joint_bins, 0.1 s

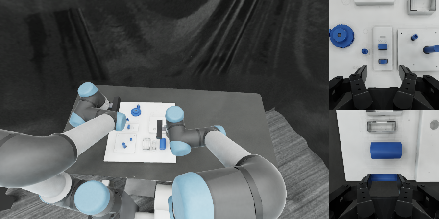R joints -170 -94 142 -138 -90 -80, 305 -58 58, 0 0 -100, 100 1 0, 45. L joints -191 -89 134 -138 -105 78, 403 247 89, 1 -26 -97, -100 -2 0, 58. Camera -114 -31 1032, 54 2 -84, 4 -100 0

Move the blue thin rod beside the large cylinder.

138 134 122 130 129 137 15 128 128 128 128 128 128 175
